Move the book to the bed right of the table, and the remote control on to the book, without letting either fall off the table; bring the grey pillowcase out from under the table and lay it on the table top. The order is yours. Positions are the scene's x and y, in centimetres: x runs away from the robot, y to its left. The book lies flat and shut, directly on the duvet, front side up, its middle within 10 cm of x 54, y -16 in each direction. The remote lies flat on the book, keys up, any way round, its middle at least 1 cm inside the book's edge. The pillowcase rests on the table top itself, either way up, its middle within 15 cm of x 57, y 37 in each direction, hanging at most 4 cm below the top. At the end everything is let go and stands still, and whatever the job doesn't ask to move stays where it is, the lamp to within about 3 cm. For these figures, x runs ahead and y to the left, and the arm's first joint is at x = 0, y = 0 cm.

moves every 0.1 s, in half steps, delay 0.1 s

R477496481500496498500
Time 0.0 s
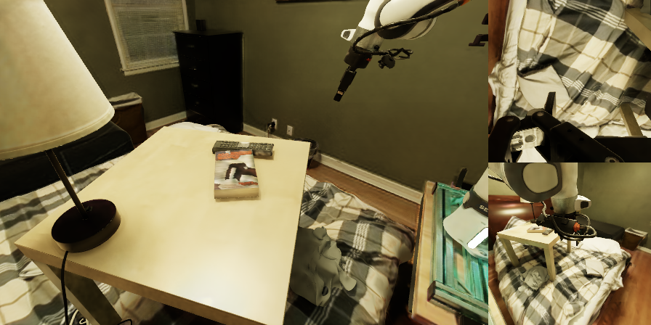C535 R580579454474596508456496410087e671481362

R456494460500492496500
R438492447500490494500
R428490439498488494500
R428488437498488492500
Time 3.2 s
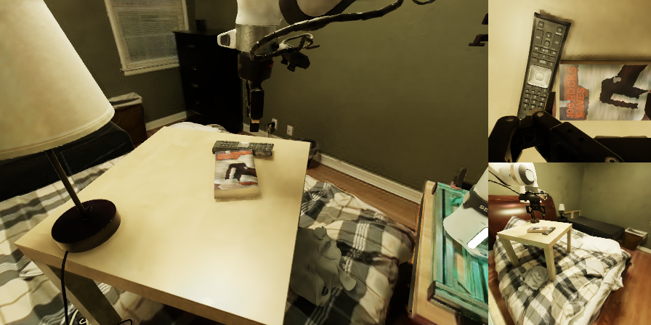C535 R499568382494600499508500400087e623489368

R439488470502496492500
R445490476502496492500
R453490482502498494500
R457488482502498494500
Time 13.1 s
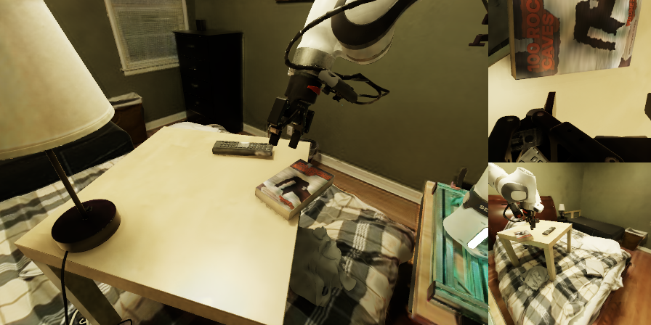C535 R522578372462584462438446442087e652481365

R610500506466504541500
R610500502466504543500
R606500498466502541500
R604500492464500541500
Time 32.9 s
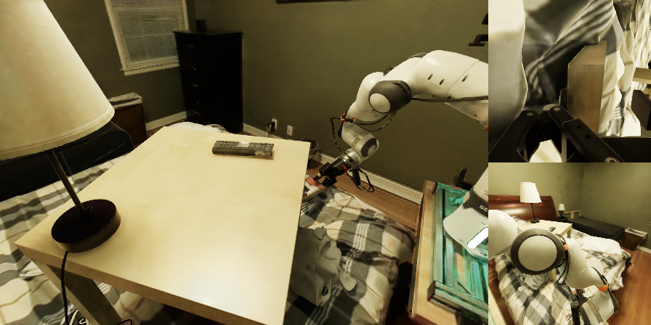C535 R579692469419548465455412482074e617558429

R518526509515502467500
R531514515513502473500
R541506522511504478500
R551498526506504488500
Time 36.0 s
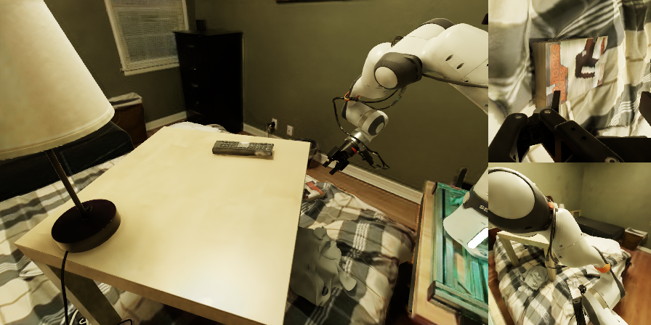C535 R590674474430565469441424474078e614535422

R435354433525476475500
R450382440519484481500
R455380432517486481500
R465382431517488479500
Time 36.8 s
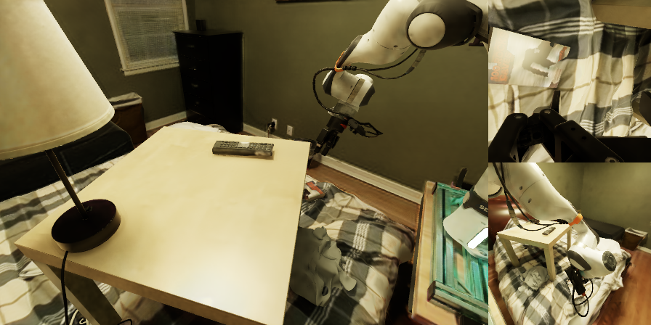C535 R572639461456585470438448441078e612504392

R445352416523482479500
R447354418523482481500
R447356420523480483500
R445358420523480485500
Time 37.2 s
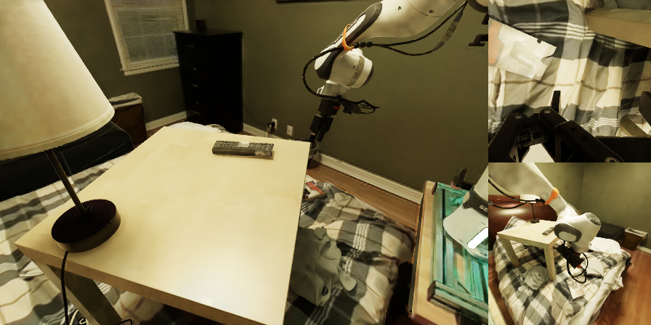C535 R564618452473593476441465427078e624491379

R443360420523480487505
R439362422523480487505
R433364421522480489500
R429364421520478489500
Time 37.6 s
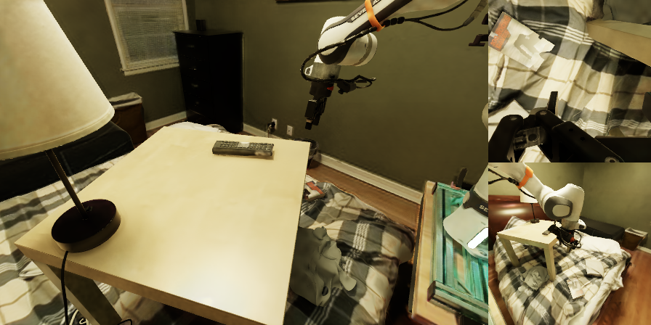C535 R555599443487598487449482416083e639484374

R421370419521476485500
R413376418523474481500
R413400424519480485500
R415424431514484489500
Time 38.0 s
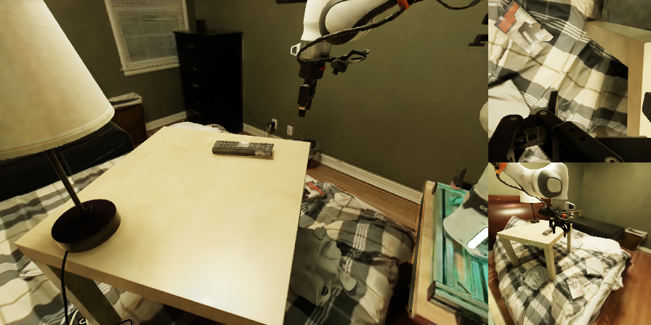C535 R546582434495600495459493409083e645482373

R424444443510488490500
R424462451506490492500
R420470451504492494500
R414476447502492498500
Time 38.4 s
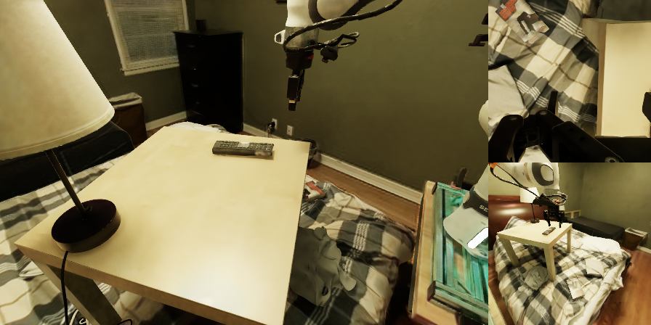C535 R534573425500600500467500406083e639483370

R406484440500492498500
R402490438500490500500
R402494438500490500500
R402496440500488500500
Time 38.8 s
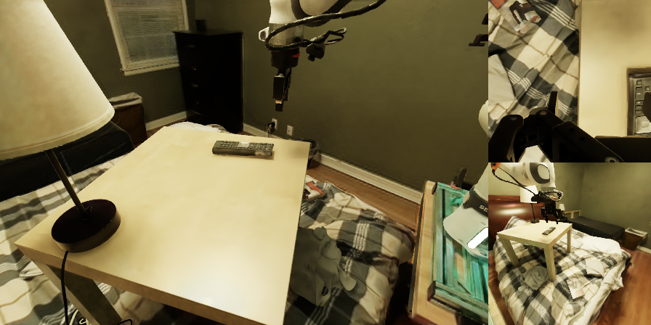C535 R522571417500600501470501405083e630486366

R402498440498488500500
R406498444498490500500
R426498459498492500500
R435500465498492500500
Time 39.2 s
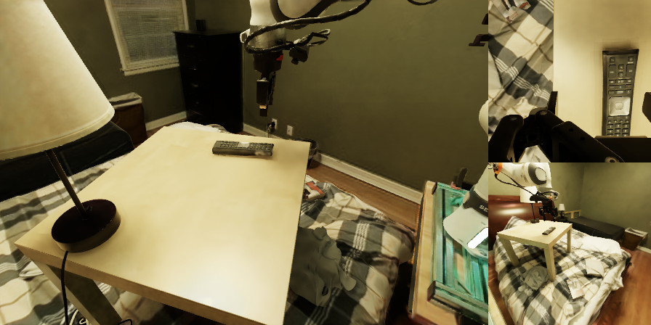C535 R511571410500600502474502403083e621489362

R443498468496492500500
R447496468496494502500
R451496468496494502500
R457496470496494502500
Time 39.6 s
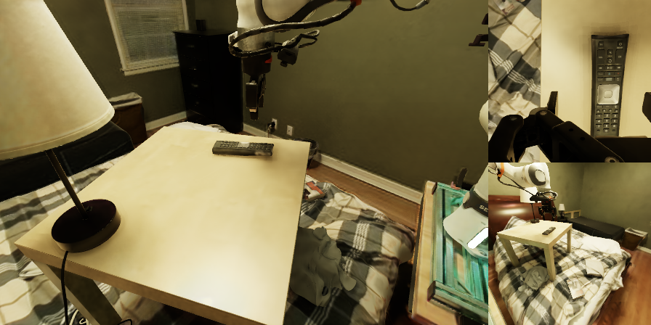C535 R506571408501600502476502403083e616492361

R461496472496494502500
R465496475496496502500
R465496475496496502500
R467498473494496502500
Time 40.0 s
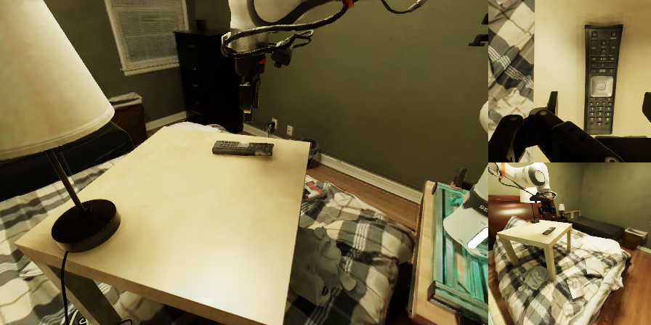C535 R502571406501600502478503403083e613494360

R469498473494496502500
R473498477494496502500
R479498481496496502500
R483496481496498504500
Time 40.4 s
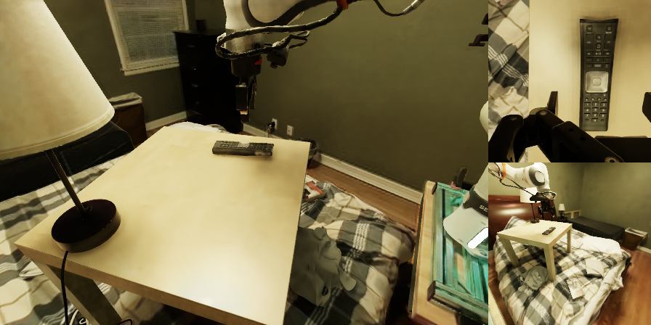C535 R500571405502600502478503402083e611496360

R485496481496498504500
R485496481496498504500
R485496481496498504500
R487496483
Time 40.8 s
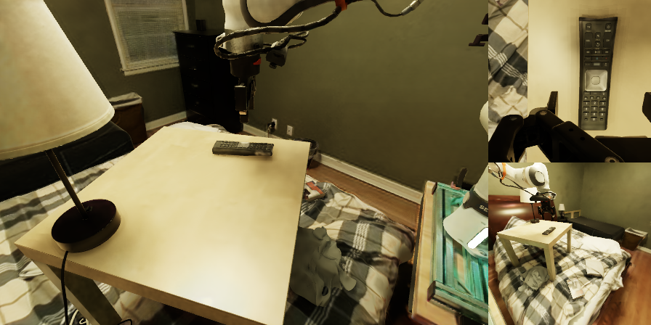C535 R499571404501600502479502402083e611496360

R490498490
R496500496
hold
hold
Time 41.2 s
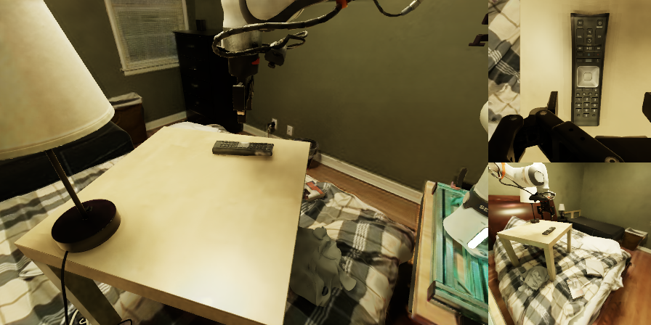C535 R498571402500600500479500402083e610496359

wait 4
R492530502
R486558501
R484568503
R486584503
R488586504
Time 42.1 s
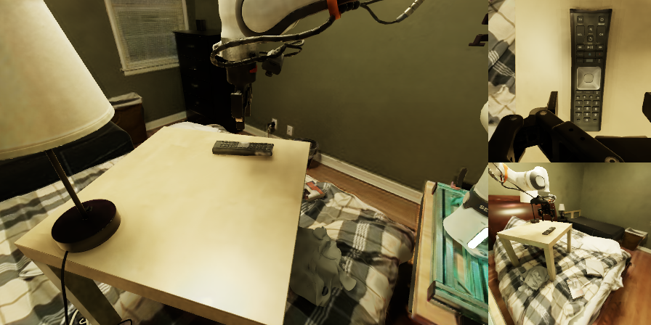C535 R496578403501600500479501402083e608498359

R492578502
R496554502
R500544500
R502536500
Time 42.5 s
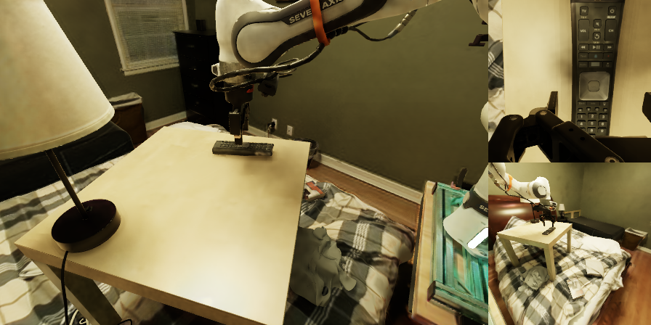C535 R495589403502600501479501402083e605501359

R502534498
R504532498
R504528498
R504526500
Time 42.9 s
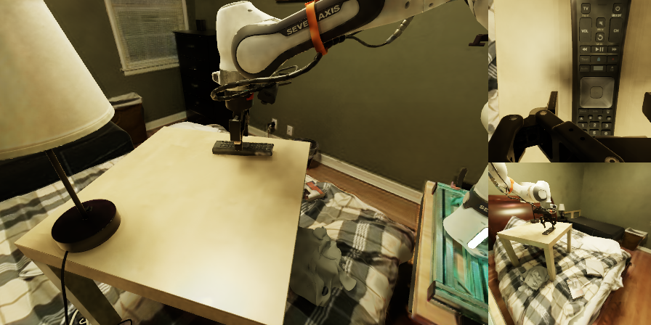C535 R495593403501600501479501402083e604502359

R502524500
R502524500
R502522498
R504516498
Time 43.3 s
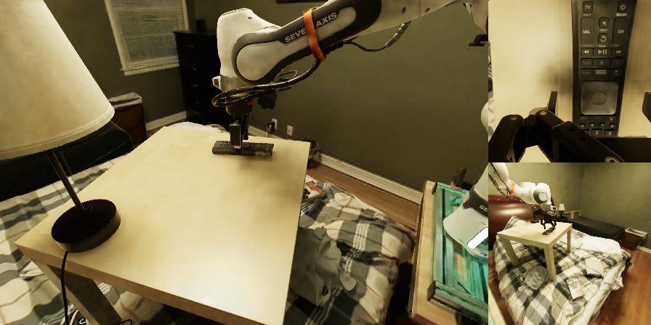C535 R495596403501600501479501402083e603502359

R504510498
R504506498500498502460
R504504498498498502460
R504504498498498502460
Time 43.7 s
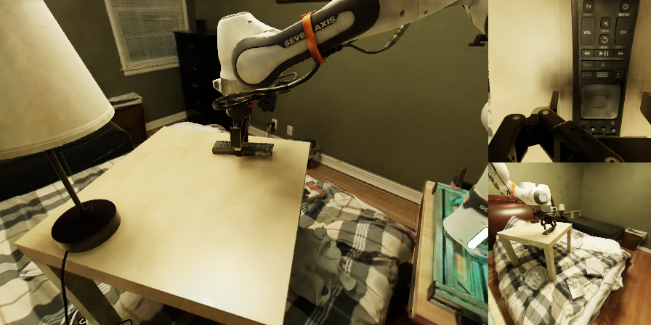C535 R495597403501600500480501402070e603503359

R504502498500500502460
R504500498500500502460
R504498496500500502460
R504498496500500502460
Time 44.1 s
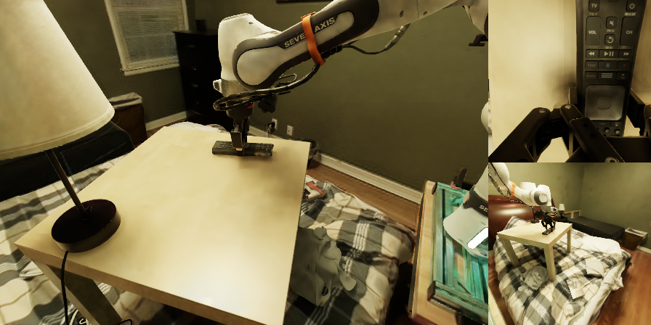C535 R495598403501600500480500402050e603503359

R504498496500500500460
R504498496500500500460
R504498496
R504498496
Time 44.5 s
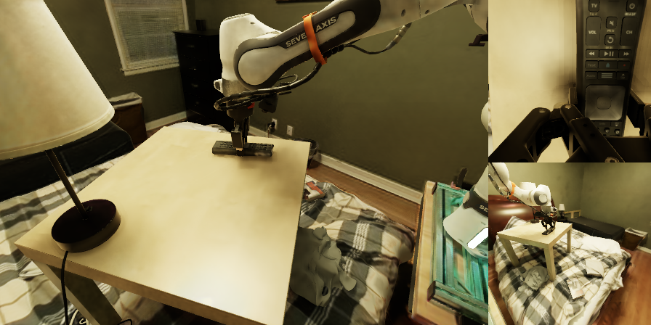C535 R495598403500600500480500402050e603502359

R504498498
hold
hold
hold
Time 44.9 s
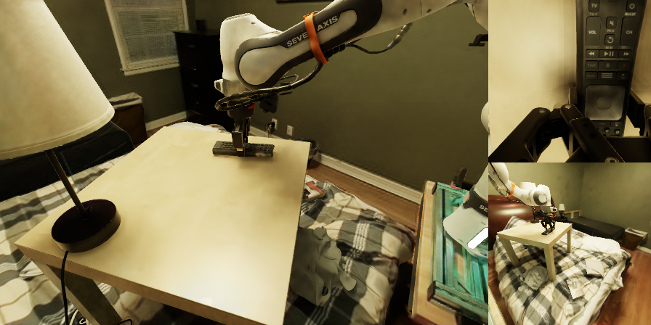C535 R495598402500600500480500402050e604501359

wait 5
R512452512
R523406523
R544400540500498500490
R560408550498496500490
R570432555498492498490
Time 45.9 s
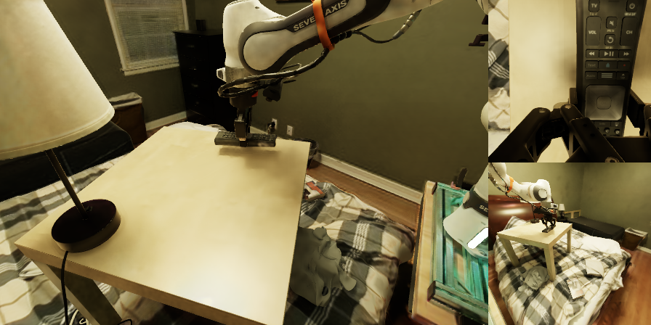C535 R498589406499600501480501402050e607498360

R578466557496490498490
R582488557496490498490
R582498559498488498490
R580498561498488500490
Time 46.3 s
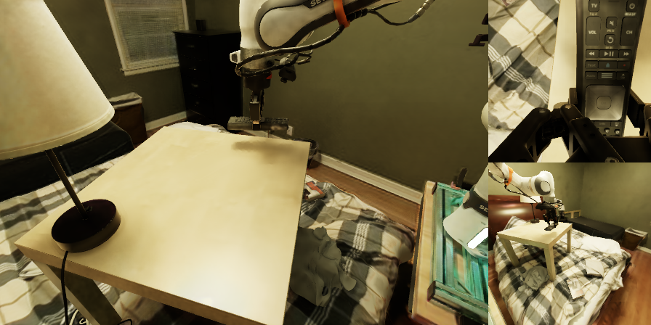C535 R510583417501600500485501401050e616493364

R574496561500488502490
R572494561500488504490
R570492563500488504490
R569492565500488504490
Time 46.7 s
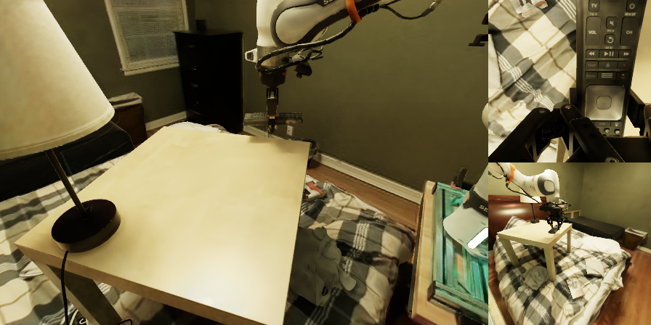C535 R522583426502600500490501401050e622489367

R569492565500488504490
R569496567500488506490
R567500567500488506490
R567504567500488506490
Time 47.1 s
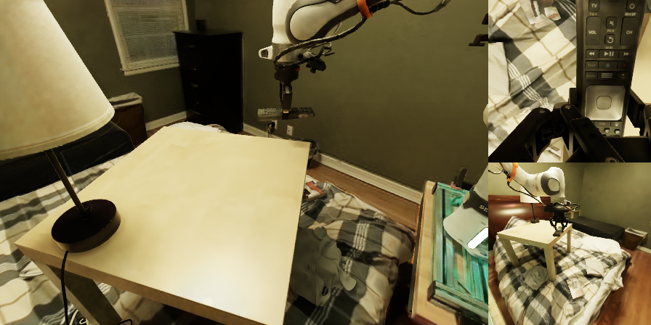C535 R533584436502600500495500400050e628487370

R565514565502488504490
R561524565502486504490
R560530562502486504490
R552544558502486504490
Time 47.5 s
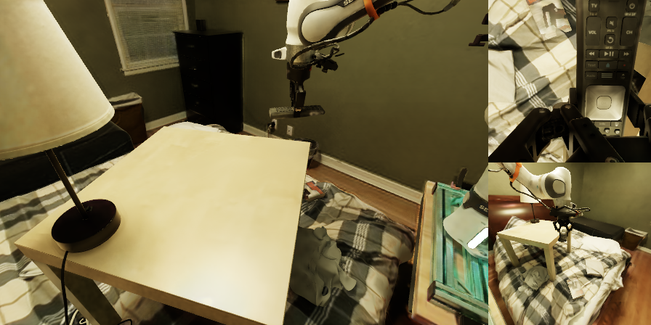C535 R544588444502600499501499400050e632486373

R548554556502486504490
R542560552502486504490
R532570545502488504490
R522578543502488504490
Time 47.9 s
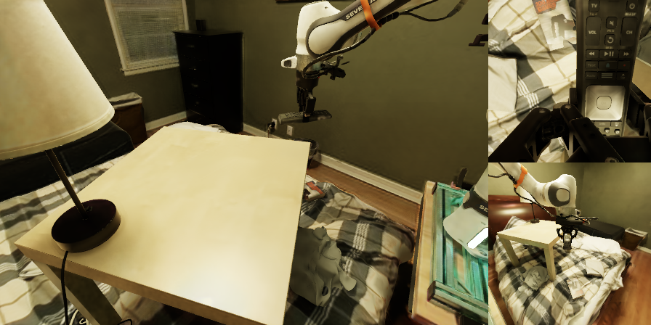C535 R553597450502600499509499400050e632486375

R514586541502490504490
R506594538502490504490
R503598536502492504490
R501598536502492504490
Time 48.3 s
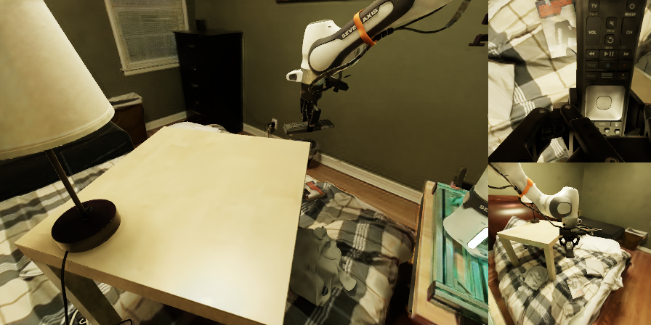C535 R557608453502600499514499401050e629488376

R501598536502492504490
R501598536502492502490
R500598538502492502490
R500600538502492504490
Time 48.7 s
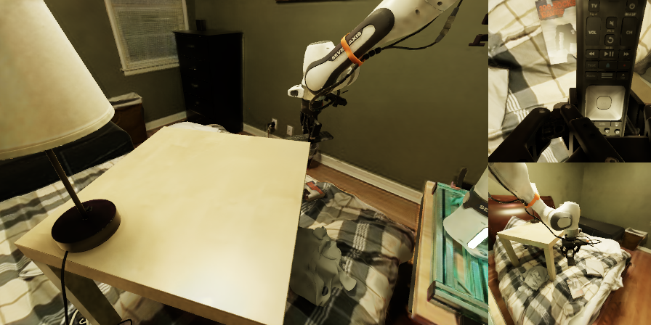C535 R559624455502600499519498402050e621492379

R500602538504490504490
R502602538504490504490
R504602538502492502490
R504604538502492504490
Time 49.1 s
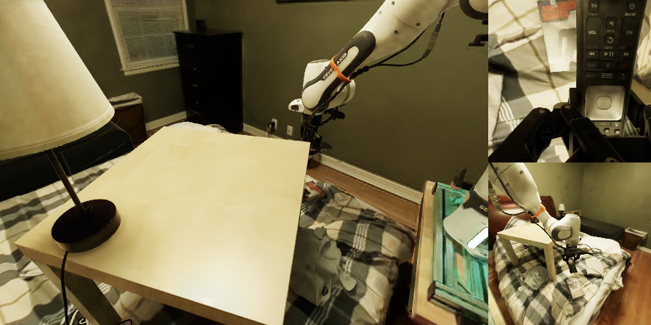C535 R562638457502600499525499403050e614498383

R502602538502492504490
R500604542502492504490
R498604544502492504490
R498606544502492504490
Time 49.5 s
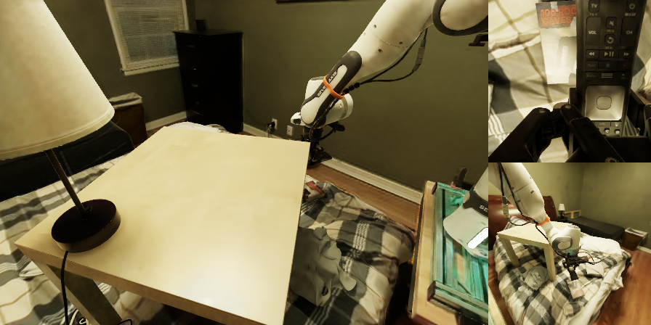C535 R565652459502600499530499405050e609505389

R498608544502492504490
R498610544502492504490
R498610544502492504490
R496612542502494504490
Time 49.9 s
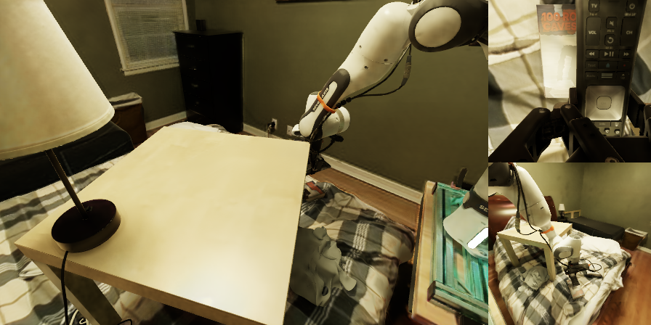C535 R567666461502600499535499406050e604513396

R496614540502494504490
R496612540502496504490
R493586536
R489580532
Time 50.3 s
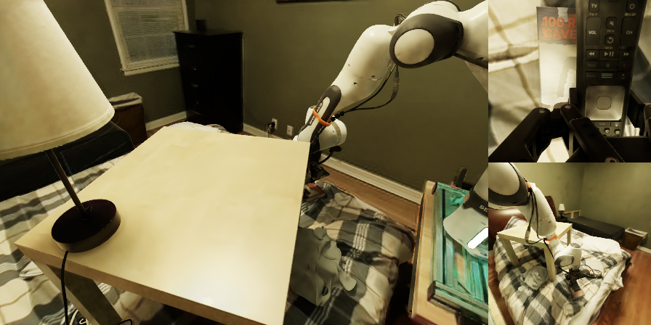C535 R569678463502600500539499408050e602522401

R487572527
R485568525
R487564524
R489558524
